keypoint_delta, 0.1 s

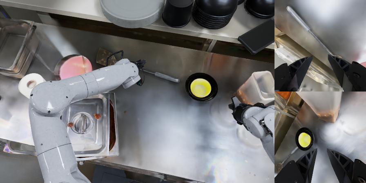R 416 869 291, 2 89 46, 46 39 -80, 29. L -16 919 546, 10 80 58, -84 39 -38, 55. Camera 1081, 0 91 41, 100 0 0

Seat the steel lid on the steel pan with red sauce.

R500500500498498504502501497 L436485484475503487498526476
